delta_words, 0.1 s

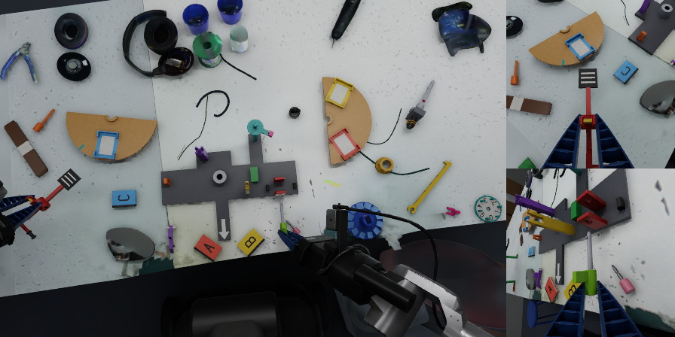R 73 820 -14, -65 63 42, 72 69 6, 15. L -461 736 52, 41 80 45, 74 0 -67, 18. Camera 859, 0 99 17, 100 0 0

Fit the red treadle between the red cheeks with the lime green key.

R right 0 tipaway 0 close 15 L right 49 down 1 away 17 cw 3 tipright 4 close 14
